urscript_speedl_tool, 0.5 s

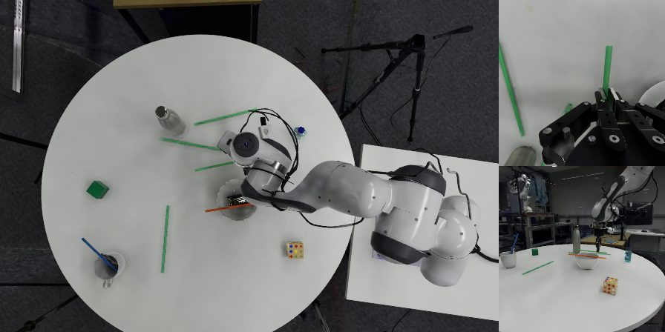R -17 1307 137, -3 100 0, 21 0 -98, 8. Camera 1389, 0 100 9, 100 0 0

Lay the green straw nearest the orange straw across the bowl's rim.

speedl(in_tool([-0.004, 0.161, -0.011, 0.01, 0.01, 0.09]), a=5)
rq_move(231)
